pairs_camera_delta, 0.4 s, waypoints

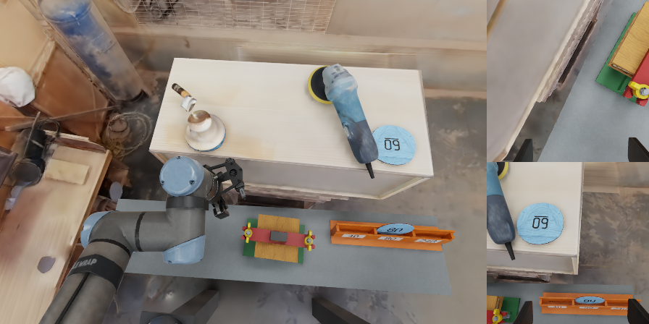R 485 67 441, 4 -13 99, 100 2 -3, 88. L -71 97 764, 14 24 96, 38 88 -27, 87. Camera 1770, -3 -35 -94

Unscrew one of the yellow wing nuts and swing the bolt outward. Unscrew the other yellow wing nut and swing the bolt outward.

L: position x=+86 y=+123 z=+76 rotation rx=-3.8 ry=+2.6 rz=+28.6
